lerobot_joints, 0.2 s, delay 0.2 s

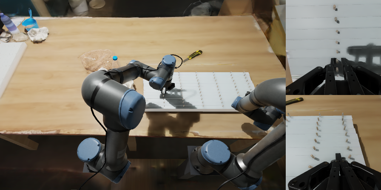R joints -129 -115 -132 15 117 -31, 428 -665 58, 71 1 -71, 1 -100 0, 0. L joints -119 -111 -106 -53 90 -30, 431 -87 63, 1 0 -100, 1 -100 0, 20. Camera -191 29 1043, 52 2 -86, 2 -100 -1
{"right_j1.pos": -128.7, "right_j2.pos": -115.5, "right_j3.pos": -131.7, "right_j4.pos": 14.8, "right_j5.pos": 116.8, "right_j6.pos": -30.8, "right_grip.pos": 0, "left_j1.pos": -119.0, "left_j2.pos": -110.9, "left_j3.pos": -105.6, "left_j4.pos": -53.2, "left_j5.pos": 90.5, "left_j6.pos": -30.4, "left_grip.pos": 22}

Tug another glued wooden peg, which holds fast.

{"right_j1.pos": -128.5, "right_j2.pos": -115.9, "right_j3.pos": -131.5, "right_j4.pos": 15.3, "right_j5.pos": 116.7, "right_j6.pos": -30.7, "right_grip.pos": 0, "left_j1.pos": -118.9, "left_j2.pos": -111.4, "left_j3.pos": -105.4, "left_j4.pos": -53.2, "left_j5.pos": 90.3, "left_j6.pos": -30.2, "left_grip.pos": 22}
